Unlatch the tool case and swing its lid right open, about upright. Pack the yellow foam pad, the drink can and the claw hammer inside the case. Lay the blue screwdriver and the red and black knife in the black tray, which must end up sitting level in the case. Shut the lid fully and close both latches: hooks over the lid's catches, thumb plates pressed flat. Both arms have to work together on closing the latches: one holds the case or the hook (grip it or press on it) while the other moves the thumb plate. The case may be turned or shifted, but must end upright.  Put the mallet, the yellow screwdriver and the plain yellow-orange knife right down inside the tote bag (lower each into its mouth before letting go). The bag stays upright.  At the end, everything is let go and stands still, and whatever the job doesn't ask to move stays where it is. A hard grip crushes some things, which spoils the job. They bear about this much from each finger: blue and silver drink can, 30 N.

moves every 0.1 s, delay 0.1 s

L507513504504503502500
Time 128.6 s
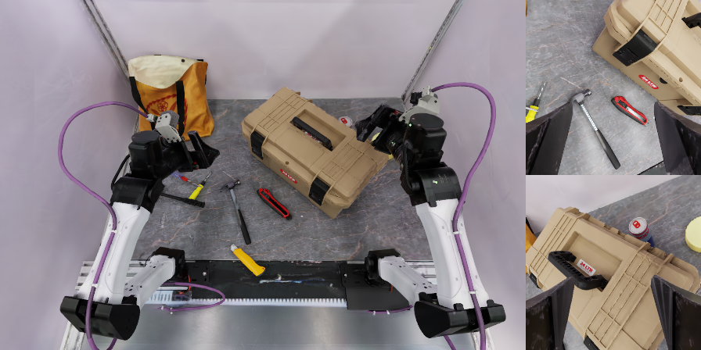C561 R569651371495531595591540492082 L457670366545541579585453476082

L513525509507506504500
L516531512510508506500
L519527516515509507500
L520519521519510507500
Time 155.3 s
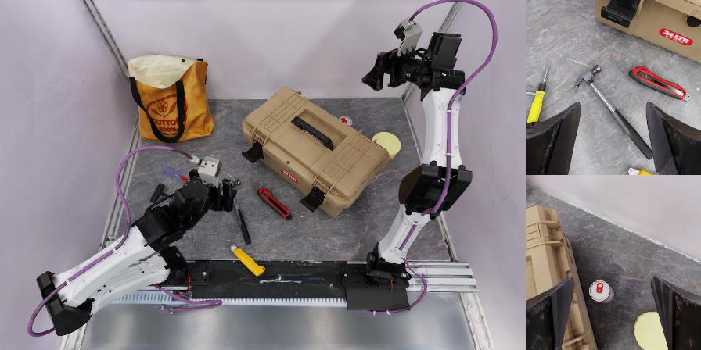C561 R580655423451537579586507551082 L468690348538543582592489463065

R499539505507481498500 L462499507495493505500
R500531504506485499500 L468497507496494504500
R499532502507484500500 L469497505496495504500
R497533499507482501500 L468498504496495505500
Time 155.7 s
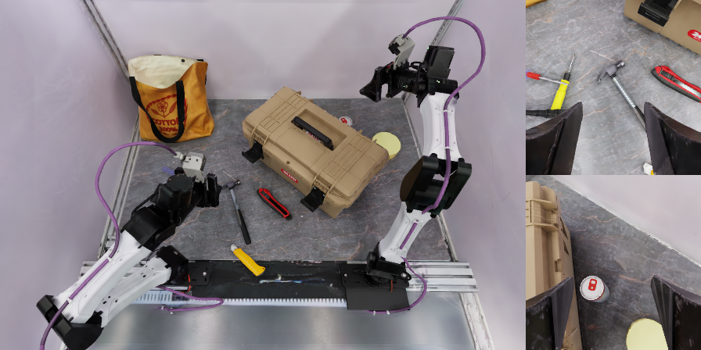C561 R581667424442537573579505561082 L457690350529547583596490473061

R496539497507480501500 L460496506496492505500
R497531498506483502500 L470497505497495504500
R497534495506483503500 L473497504497496505500
R496535492506482504500 L473496503497496505500
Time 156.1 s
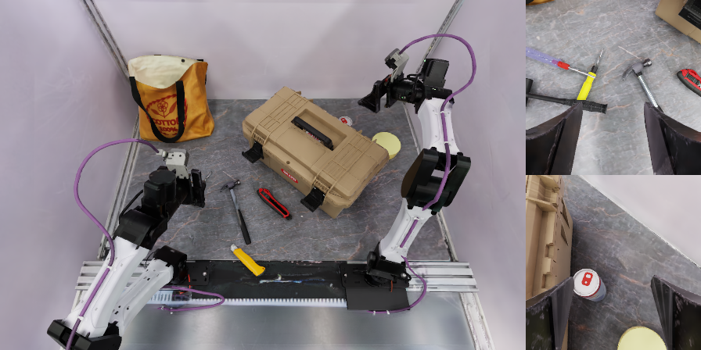C561 R581678424432534565570503571082 L445690352518550585598492484061

R495539489507480505500 L466495505497494505500
R496530491505484504500 L474494505498495504500
R496534489504483505500 L478496504498497504500
R494534486504481507500 L480497504497497504500
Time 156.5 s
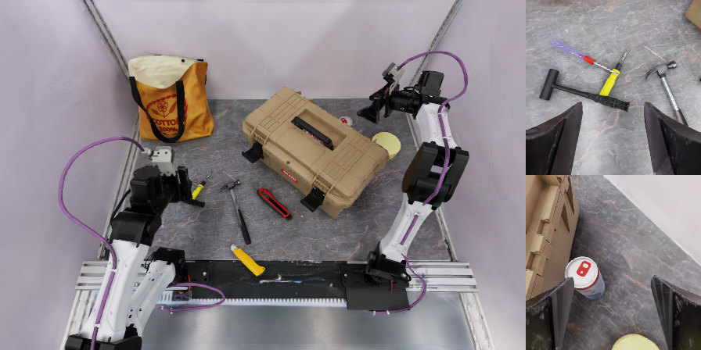C561 R582689423424530557560501580082 L434689353507553585600495494061

R493534484503481508500 L477497505497496504500
R494534484502482509500 L482496506498497503500
R494529482502482510500 L493497505
R493519483503484510500 L500497504500503501500
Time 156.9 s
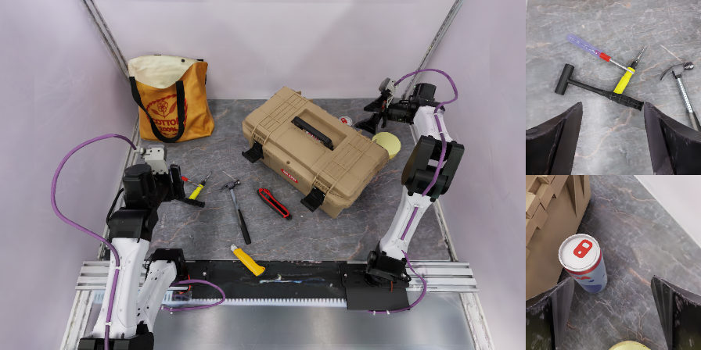C561 R582702421415527546548501588082 L428689353501555583600498500061

R492514482502485511500 L501496504
R491513479500488511500 L500495504
R491509480499490511500 L500495504
R491502481498494511500 L500496504
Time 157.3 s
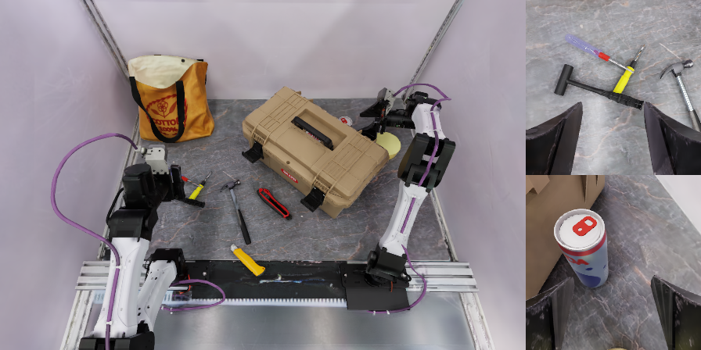C561 R582711420409524534535497594082 L429689353502555583600498498061

R491499484497497510500 L500497503
R491496487497499509500 L500498502
R491496491498500508500 L499498502
R491498491497501508500 L499498501
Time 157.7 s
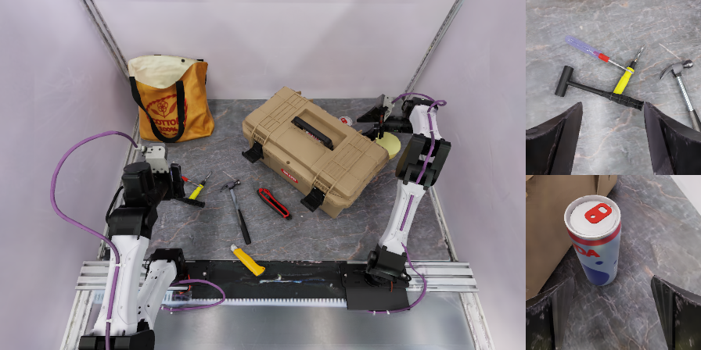C561 R581715418407522530530498595082 L429689354503556583600499498061

R491497493498501508500
R492493496500501507500
R492486499501501506500
R493483499501501506500
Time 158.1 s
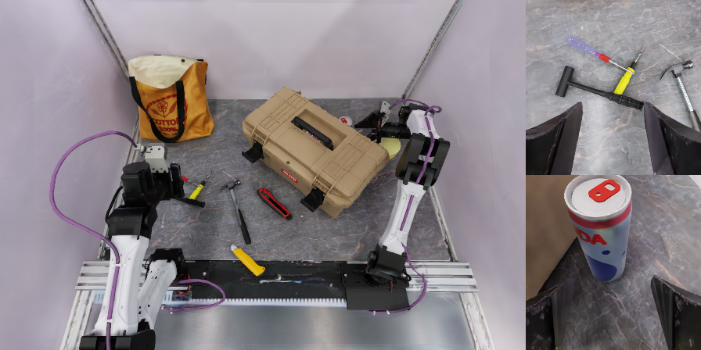C561 R580721416407521530530500595082 L428688354503556583600499498061

R493481497500501507500
R493478497500501507500
R493477497499501507500
R493477496499501507500
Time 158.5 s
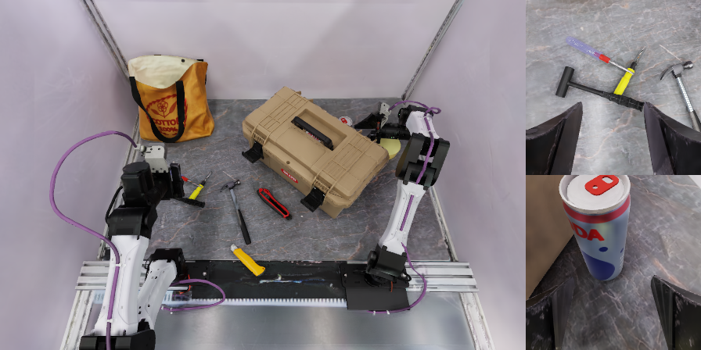C561 R580722416407521530531500595082 L428688354503555583600499498061

R493477496499501507500
R493478496499501506500
R495482497500500504500
R496488498
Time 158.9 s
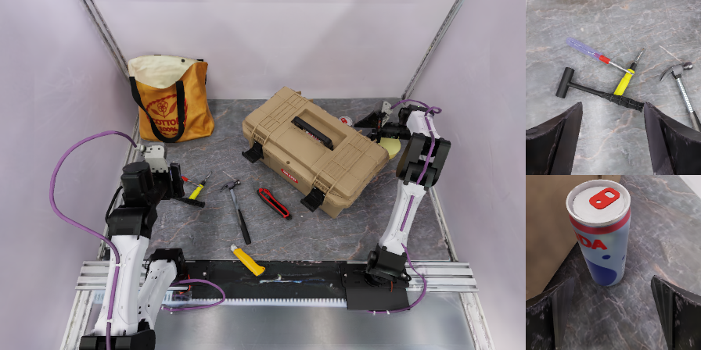C561 R579718416407517531532501595082 L428688354503555583600499498061

R497497499
R498502500
R500502501
R501503502
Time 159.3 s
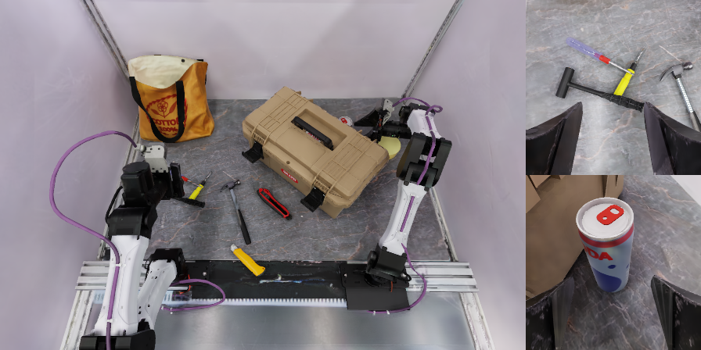C561 R578716415406515531532503595082 L428688354503555583600499498061

R502503502
R501505501
R501507500
R501508500
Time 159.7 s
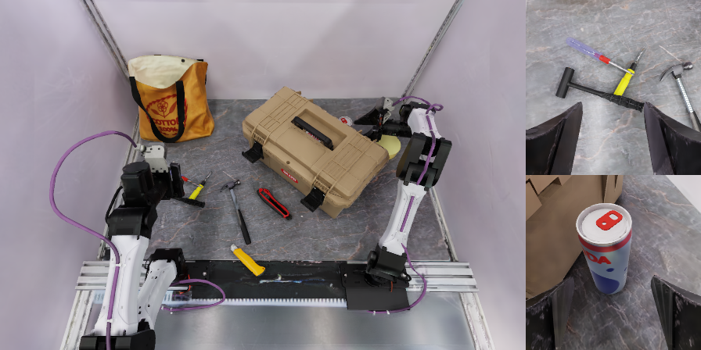C561 R578714416406515531531501595082 L428688354503555583600499498061

R501508500
R501507500
R492510500
R484512501497501500500
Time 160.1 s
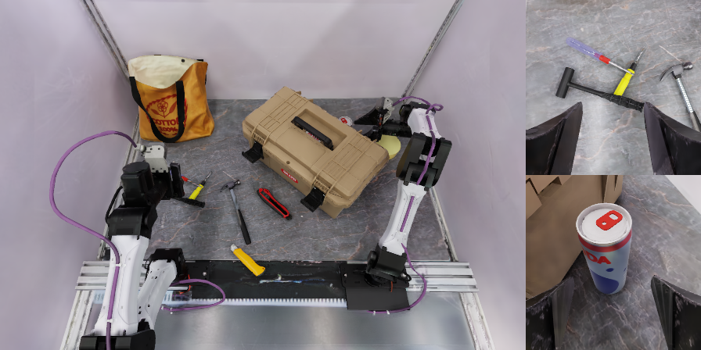C561 R578715416406515531531500595082 L428688354503555583600499498061

R484511501
R483499505
R488485512507501497500
R490482510507501497500
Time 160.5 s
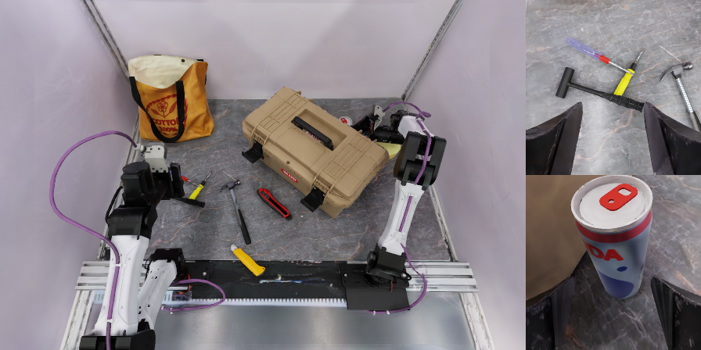C561 R572723414406515529531509595082 L428688354503555583600499498061

R491484509506501497500
R492488508504501498500
R492491507503501498500
R493491506503501498500
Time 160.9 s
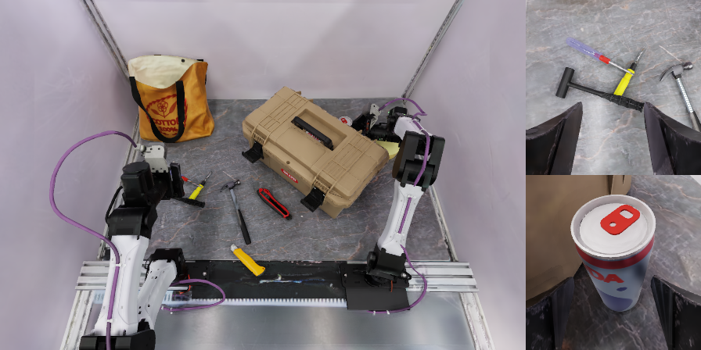C561 R569723416406515529530506595082 L428688354503555583600499498061

R493489507504501497500
R495487506504501497500
R497485505504501497500
R500485504504502497500
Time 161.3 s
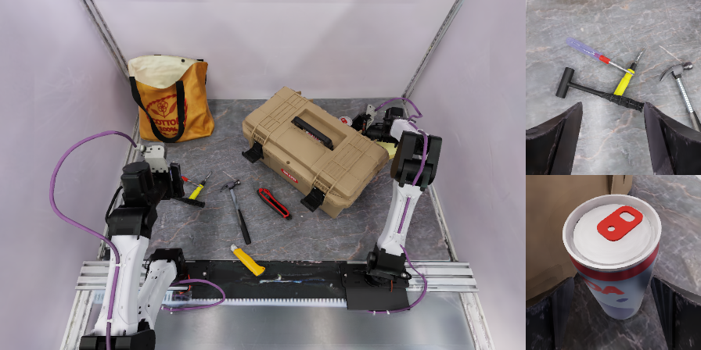C561 R567724417405515529530507595082 L428688354503555583600499498061

R501486503503502497500
R501486502503502497500
R501486504504501498500
R501491503503500498500
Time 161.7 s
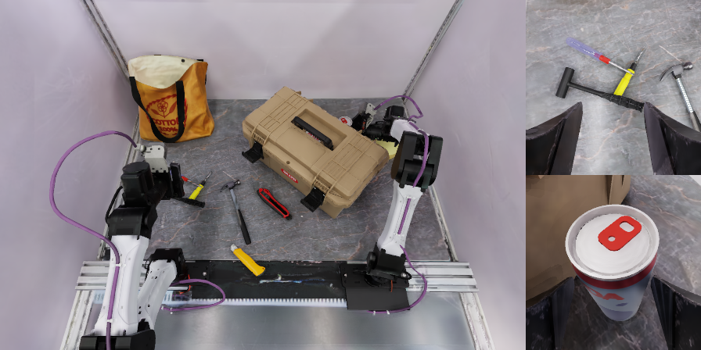C561 R567722417406516530531505595082 L428688354503555583600499498061

hold
R500504499
R500504499
R499504500
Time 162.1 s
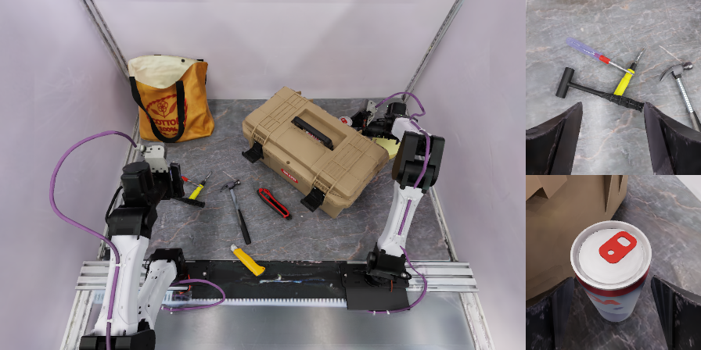C561 R567719417406517531532503595082 L428688354503555583600499498061

R499503500
R500503501
R500504500
R500504500
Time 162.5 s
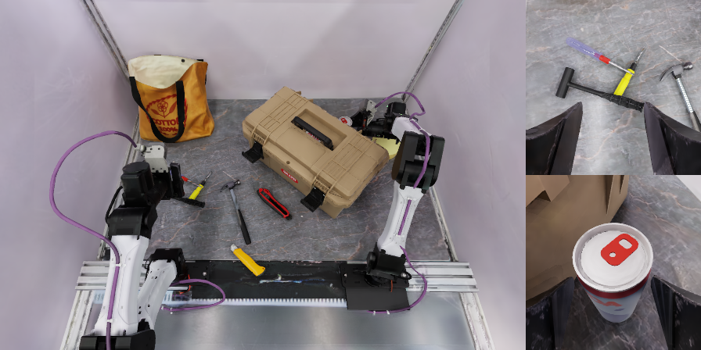C561 R567719418406517531531502595082 L428688354503555583600499498061

R500506500
R500506499
R500506499
R500504500
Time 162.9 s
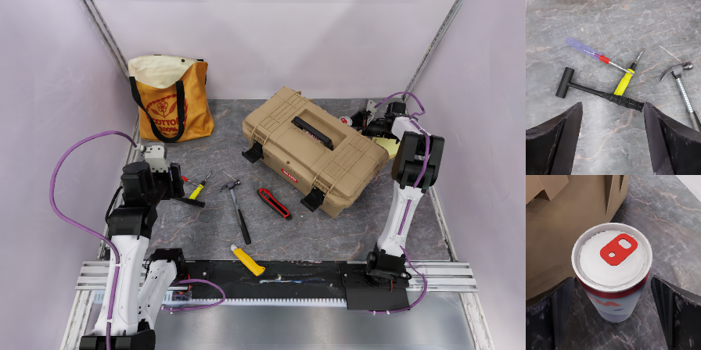C561 R567719418406517530531502595082 L428688354503555583600499498061

hold
hold
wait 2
R500499500500501501494
R500499500500501501494
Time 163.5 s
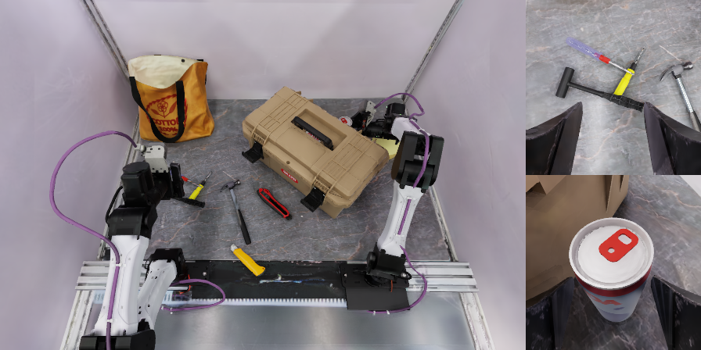C561 R567720418406517530531503595082 L428688354503555583600499498061

R500499500500500501488
R500499499500500501488
R500498499500500500488
R500498499500500500488
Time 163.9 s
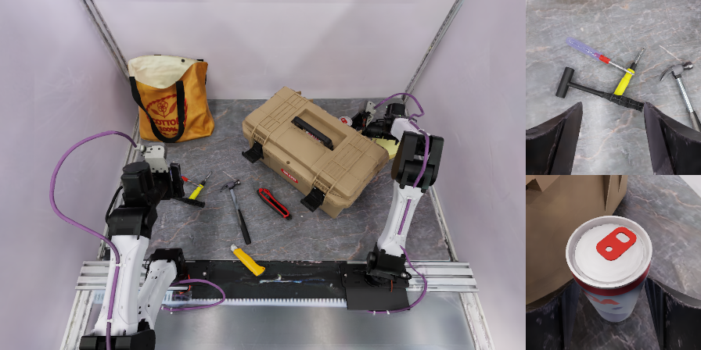C561 R567721418406517531532503595067 L428688354503555583600499498061

R500498499500500500488
R500498499500500500488
R500498499500500500488
R500498499500500500488
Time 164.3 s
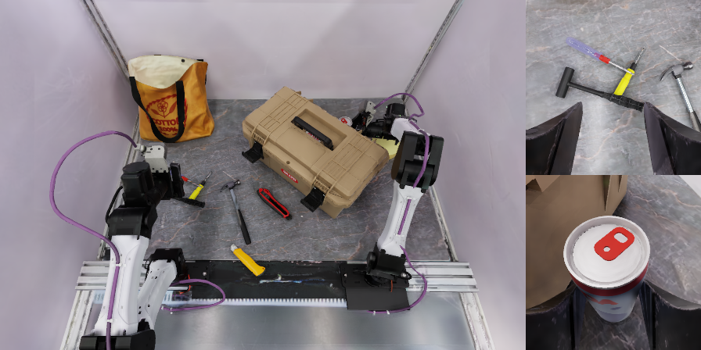C561 R567721418406517531532503595053 L428688354503555583600499498061

R500498499500500500488
R500498499500500500494
R500498499500500500494
R508480500500501500494
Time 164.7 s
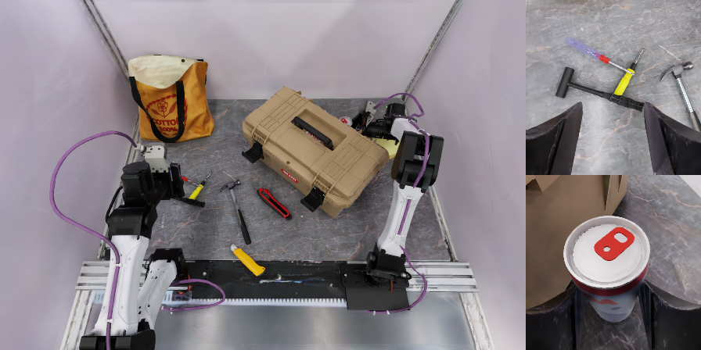C561 R567721418406517531532503595052 L428688354503555583600499498061

R515463502500503500504
R532447497501508498500
R547435492504512496500
R543444493504511496500
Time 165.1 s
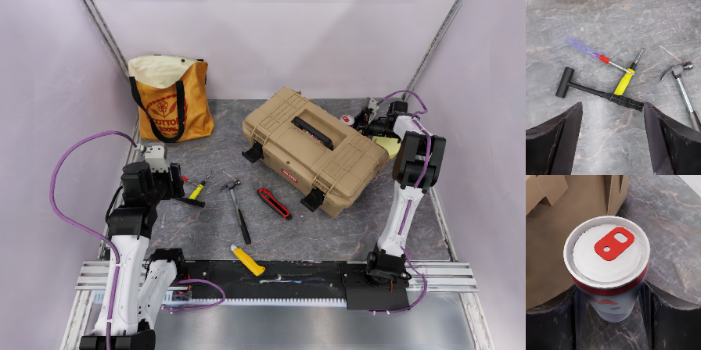C561 R569715417407517532534506594052 L428688354503555583600499498061

R547451485503514496500
R546464479499516496500
R544476474496517496500
R546473477499518494500
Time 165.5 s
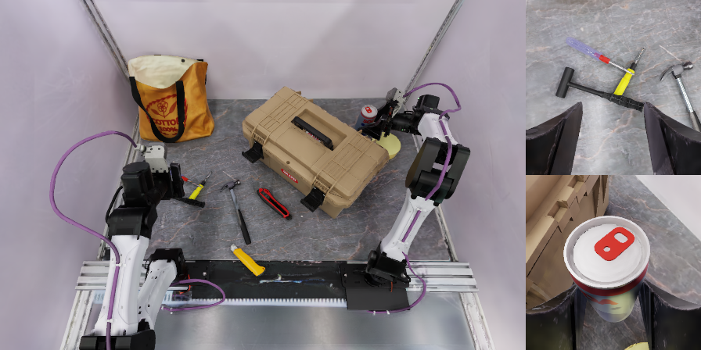C561 R583700412413518545546502589052 L428688354503555583600499498061

R547472481502519493500
R535480487502515494500
R532485485502515494500
R534488483502516494500
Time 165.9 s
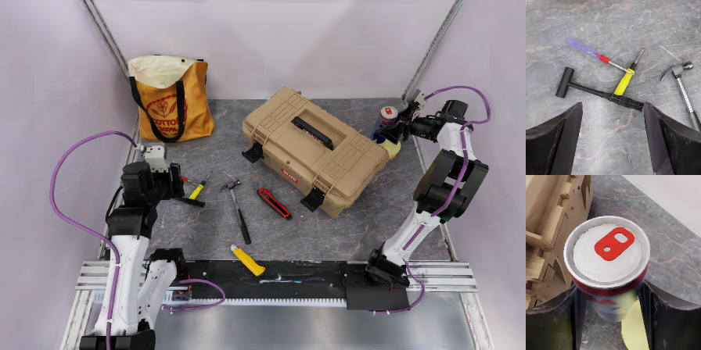C561 R595691403423521560561500579052 L428688354503555583600499498061

R539489477502518494500
R534488485503515494500
R533488484504515494500
R530493481503515494500
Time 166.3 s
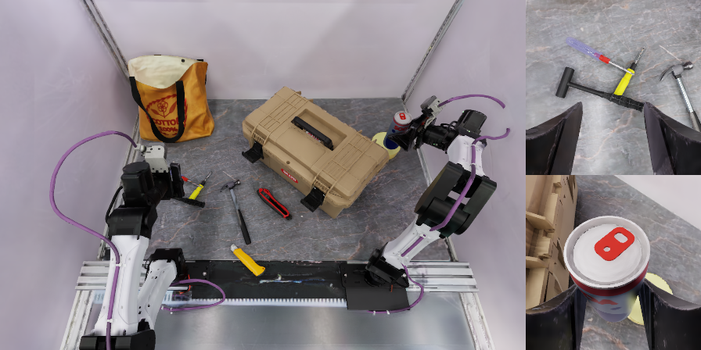C561 R603689396432523570571499570052 L428688354503555583600499498061

R533497472501518495500
R531495479502515495500
R529496478503515494500
R524502475503515494500
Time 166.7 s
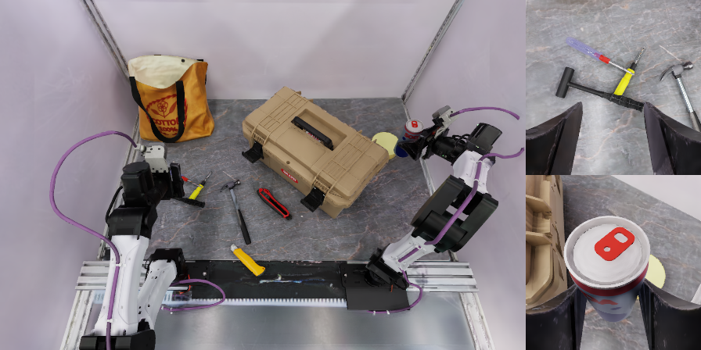C561 R610688387443524578580497560052 L428688354503555583600499498061

R523510466501517496500
R523506473502515495500
R519507476503514495500
R510514476503512496500
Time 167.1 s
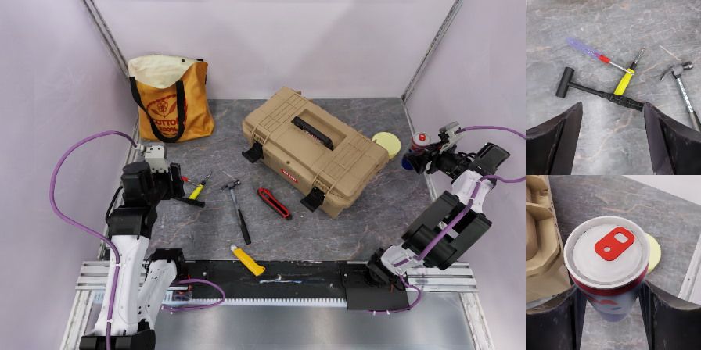C561 R613691377454524585587496548052 L428688354503555583600499498061

R504523470502513498500
R507516477502512497500
R505515481503511497500
R501517484504509498500
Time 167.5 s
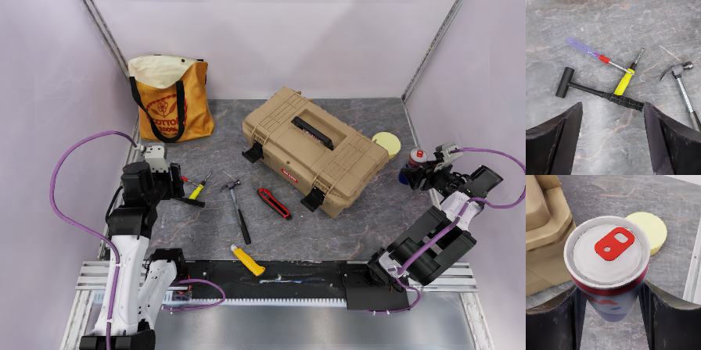C561 R611697367462524589592497540052 L428688354503555583600499498061

R495526479503509500500
R498520485503508500500
R498517488504505500500
R498515491505502501500
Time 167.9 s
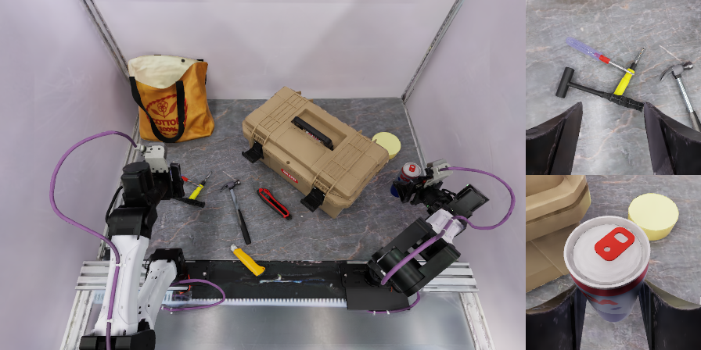C561 R606706360467522592594500533052 L428688354503555583600499498061

R495519489504501502500
R494517490504500503500
R497508495505499501500
R501506498505499499500
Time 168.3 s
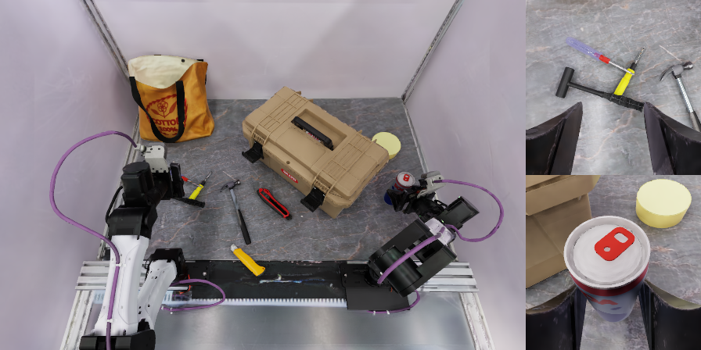C561 R603713356468520593595504532052 L428688354503555583600499498061

R503507500504499498500
R504510500503500498500
R504511500
R504509501502500497500
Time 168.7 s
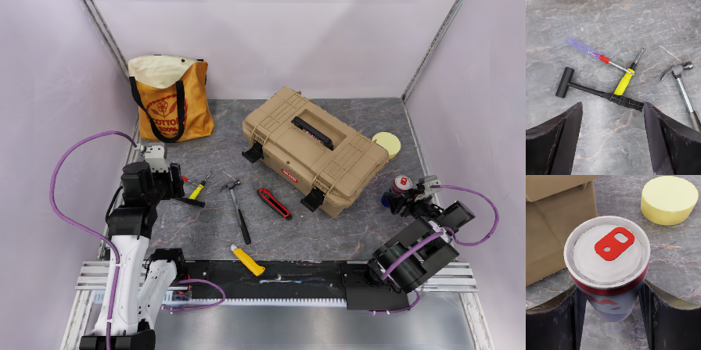C561 R602716355467518593594505533052 L428688354503555583600499498061

R505507501502500497500
R505507501502500497500
R504508500502500497500
R504506500503500497500
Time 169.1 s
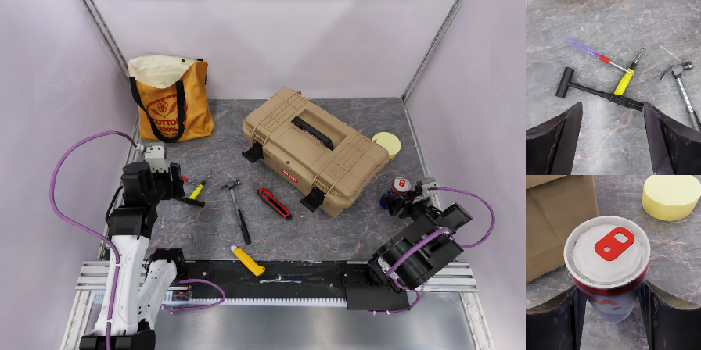C561 R601718355467518592594506533052 L428688354503555583600499498061

R505503501503501496500
R506500502503501496500
R506499502503501496500
R507499502502500497500
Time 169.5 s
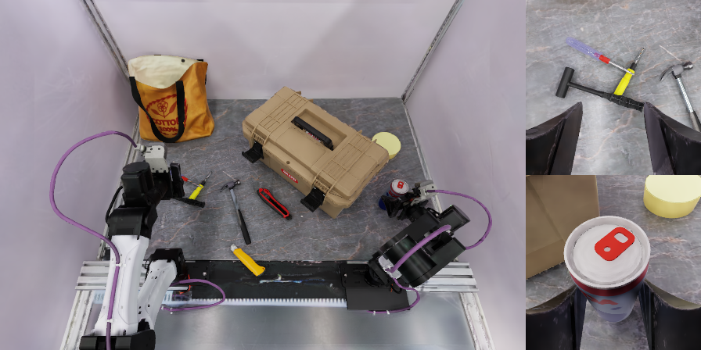C561 R601720354467518593594504533052 L428688354503555583600499498061

R506499502
R505500501
R504498502
R504497502
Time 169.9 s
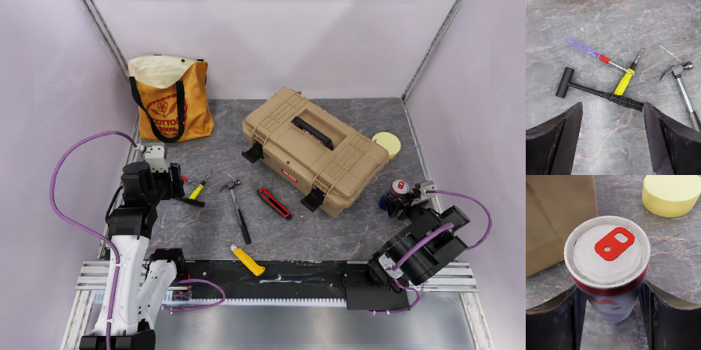C561 R601720354467517593594505533052 L428688354503555583600499498061

R504496502
R503497502
R502497502
hold
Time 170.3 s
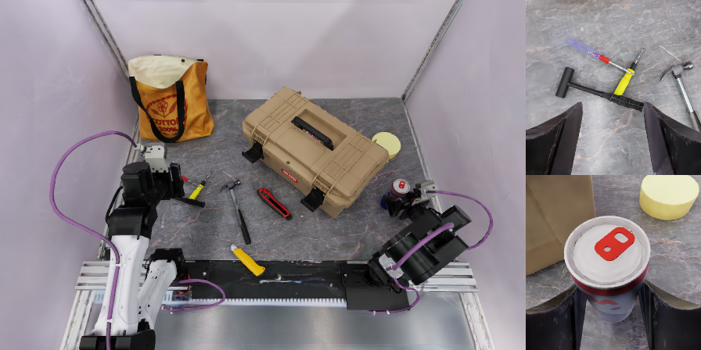C561 R602720355467517593594502533052 L428688354503555583600499498061

hold
hold
R500500500500500501524
R500500500500500501524
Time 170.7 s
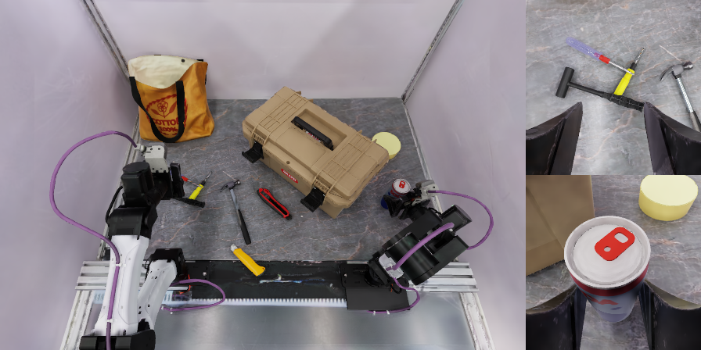C561 R602720355467517593594502533053 L428688354503555583600499498061

R500500500500500501520
hold
hold
hold
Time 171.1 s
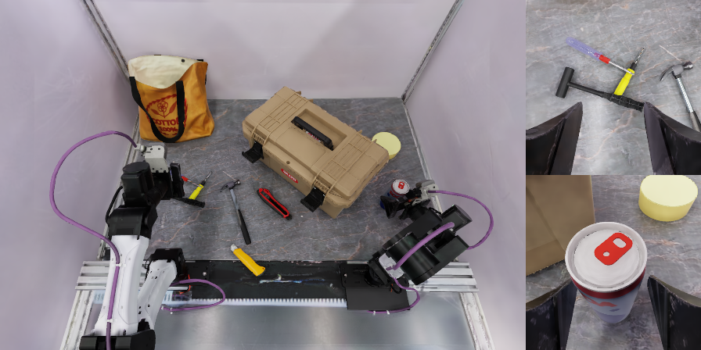C561 R602719355467517593594501533075 L428688354503555583600499498061

hold
R502498494
R504496489
R505493484
R501492481
R494490480499499501500
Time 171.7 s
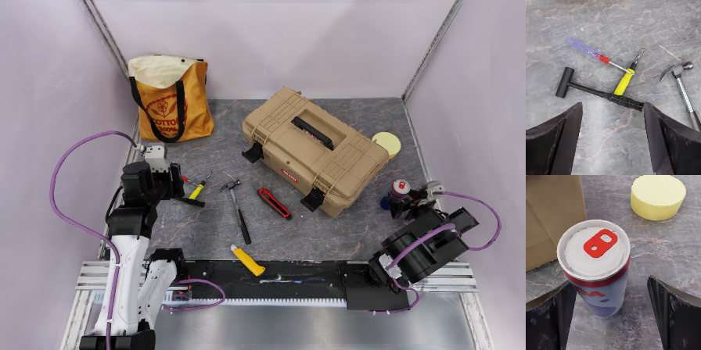C561 R607717353469516594595500531075 L428688354503555583600499498061

R489488480
R485480480500499503500
R484470482500499503500
R481455484501499503500
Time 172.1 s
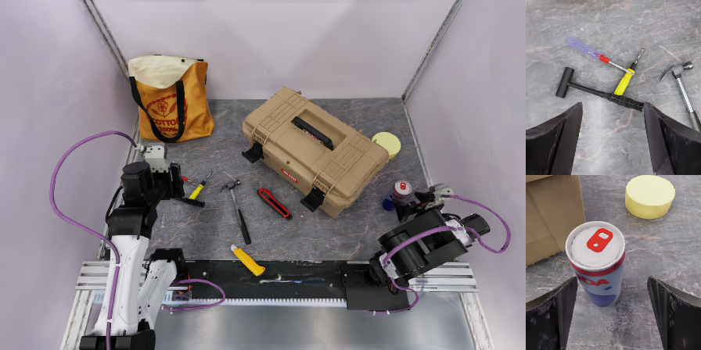C561 R609712349471517594595498530075 L428688354503555583600499498061

R478444485501499503500
R475433487502500504500
R473428489502501505500
R470425491501501506500
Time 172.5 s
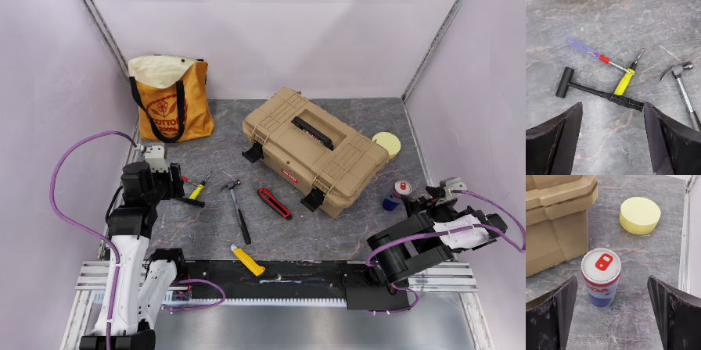C561 R609695346473517595595491529075 L428688354503555583600499498061

R469424493501500507500
R470425494500500509500
R471428496500500511500
R469430497499500512495
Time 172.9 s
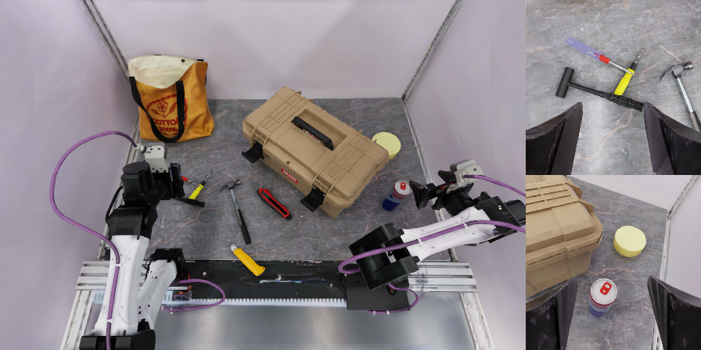C561 R604670345474516595594482528075 L428688354503555583600499498061

R469430499499500511495
R466429501499498510494
R467430503499498510500
R470432506498498508500
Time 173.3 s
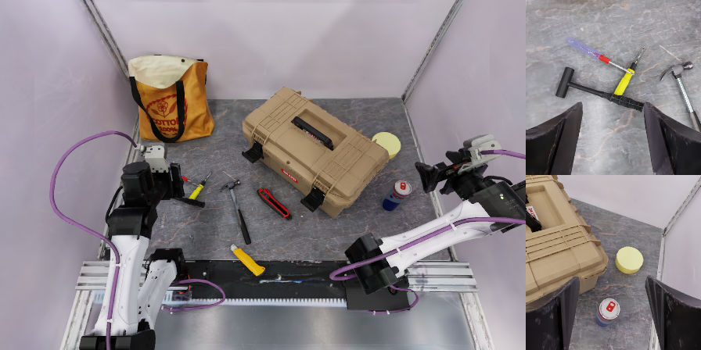C561 R595642345473512595594480529069 L428688354503555583600499498061

R474435508497499506500
R476437511496501505500
R479438515496502504500
R480443521496504504494
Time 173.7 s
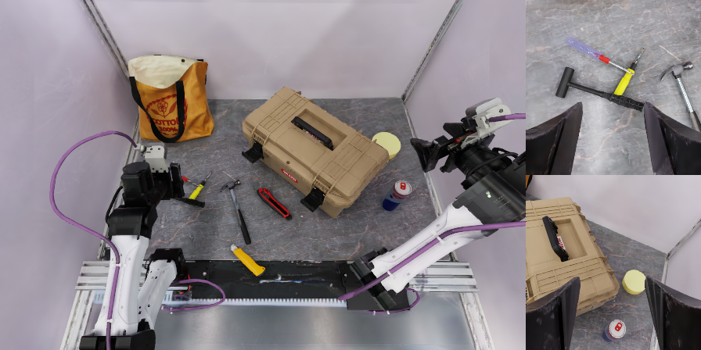C561 R583622346465511593590478537069 L428688354503555583600499498061

R480446525496505503494
R480458529495507503494
R481469532495510502500
R485499532492513502500
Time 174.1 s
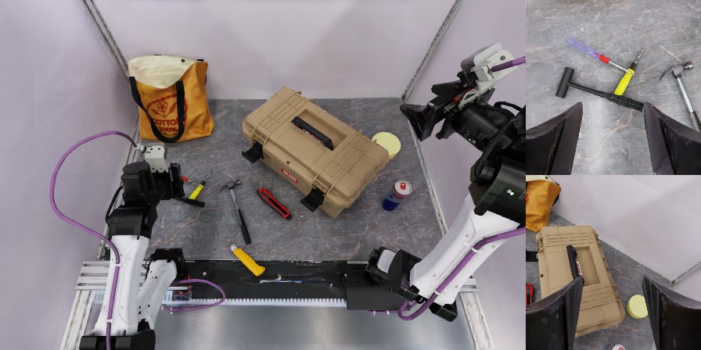C561 R569601351453508588584474547063 L428688354503555583600499498061

R488521531491514500500
R498530527492516499500
R502529520498514497500
R502523515505511496500
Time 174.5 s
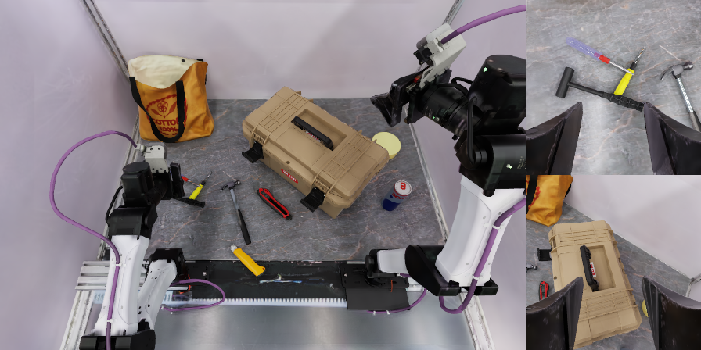C561 R559609361453521586584481550062 L428688354503555583600499498061

R500522512507508496500
R497522512509505496500
R497523515509503496500
R497530516508501496500
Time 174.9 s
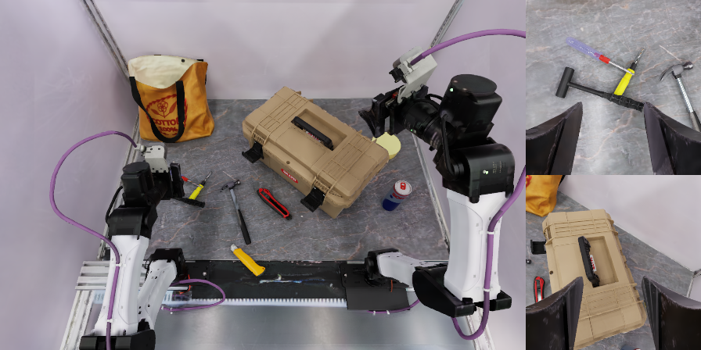C561 R556620362454523586584479550062 L428688354503555583600499498061

R499520514508502496500
R498520512509500496500
R496520511509499495500
R495530510508497494500
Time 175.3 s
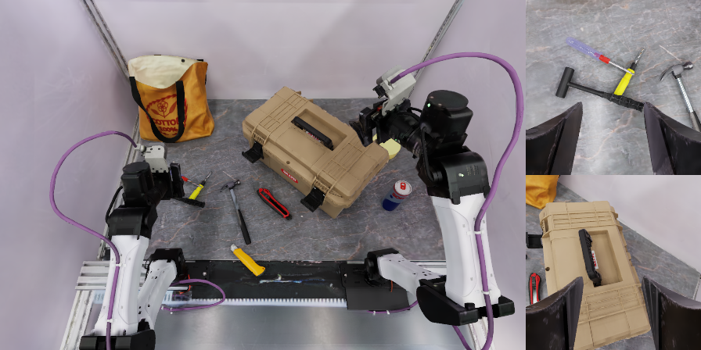C561 R554631364453524585582478552062 L428688354503555583600499498061

R496523508508498495500
R495524509508497495500
R494526509508496495500
R493533509507494494500
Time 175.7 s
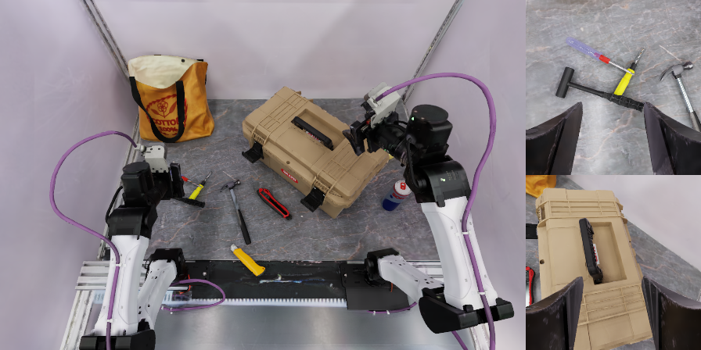C561 R552644366450525583579474555062 L428688354503555583600499498061

R494526507507495495500
R493526508507494495500
R492527509507494495500
R491534509507493494500
